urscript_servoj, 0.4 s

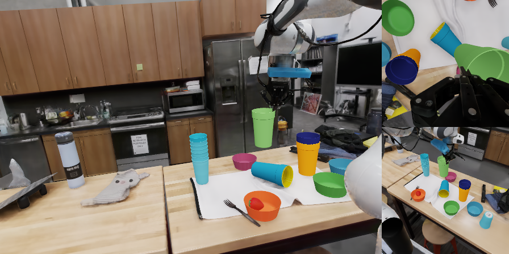R joints -9 -6 -3 -114 7 112 8, 533 -94 298, 6 10 -99, 38 92 12, 3. Camera -207 435 494, 94 -23 -25, -27 -96 -10
servoj([-0.1642, -0.1080, -0.0556, -1.9980, 0.1216, 1.9471, 0.1315])
rq_move(247)

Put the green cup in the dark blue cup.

servoj([-0.2226, -0.0824, -0.1242, -1.8542, 0.1050, 1.7984, 0.0707])
rq_move(255)
